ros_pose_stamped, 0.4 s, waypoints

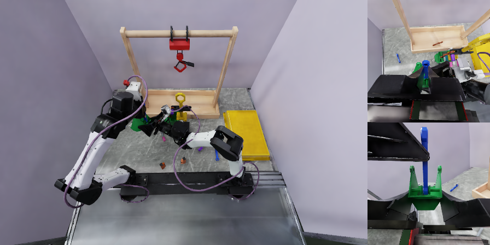R 240 206 277, 38 88 28, 86 -22 -47, 70. L 275 196 361, 85 -19 -49, -17 -98 8, 12. Camera -184 0 968, 53 -1 -85, -1 -100 0
right_pose: {position: {x: 0.2400, y: 0.2061, z: 0.2767}, orientation: {x: -0.568, y: -0.193, z: -0.534, w: 0.595}}
right_gripper: {position: 0.0700}
left_pose: {position: {x: 0.2755, y: 0.1964, z: 0.3612}, orientation: {x: 0.860, y: -0.052, z: 0.501, w: 0.078}}
left_gripper: {position: 0.0117}

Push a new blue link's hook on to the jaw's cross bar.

right_pose: {position: {x: 0.2394, y: 0.2072, z: 0.2801}, orientation: {x: -0.561, y: -0.196, z: -0.536, w: 0.600}}
right_gripper: {position: 0.0288}
left_pose: {position: {x: 0.2669, y: 0.1686, z: 0.3645}, orientation: {x: 0.831, y: -0.220, z: 0.510, w: -0.022}}
left_gripper: {position: 0.0000}
